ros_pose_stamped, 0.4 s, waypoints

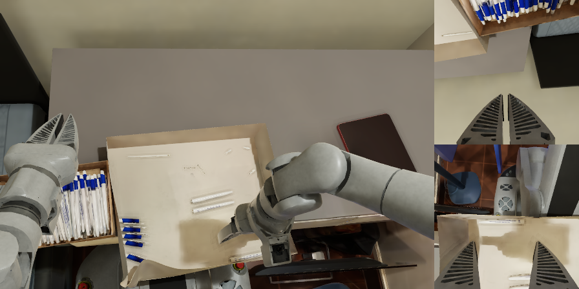R 454 -189 39, -8 0 -100, -3 100 0, 118. L 688 172 221, 83 -12 -54, 14 99 0, 10. Camera 372 27 881, 34 -19 -92, -14 -98 15
right_pose: {position: {x: 0.4543, y: -0.1887, z: 0.0385}, orientation: {x: 0.014, y: -0.999, z: 0.000, w: 0.042}}
right_gripper: {position: 0.1176}
left_pose: {position: {x: 0.6877, y: 0.1724, z: 0.2212}, orientation: {x: 0.061, y: 0.876, z: -0.035, w: 0.478}}
left_gripper: {position: 0.0099}

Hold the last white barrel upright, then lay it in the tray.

right_pose: {position: {x: 0.4292, y: -0.1979, z: 0.0331}, orientation: {x: 0.012, y: -0.999, z: 0.001, w: 0.040}}
right_gripper: {position: 0.1197}
left_pose: {position: {x: 0.6874, y: 0.1723, z: 0.2206}, orientation: {x: 0.061, y: 0.876, z: -0.034, w: 0.478}}
left_gripper: {position: 0.0115}
